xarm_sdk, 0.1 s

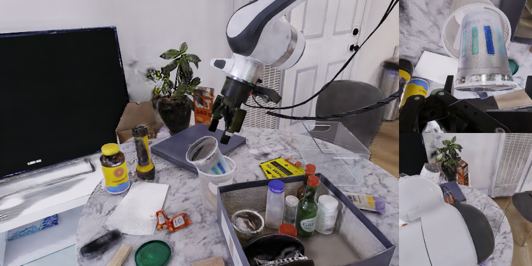R 710 108 231, 15 39 -91, -89 45 4, 87. Camera 258 600 572, 65 -62 -44, -70 -72 -3
arm.set_servo_cartesian([710.0, 108.0, 231.3, 177.2, 24.5, -117.8])
arm.set_gripper_position(845)

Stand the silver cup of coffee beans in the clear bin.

arm.set_servo_cartesian([707.8, 108.9, 201.9, 178.4, 25.8, -117.9])
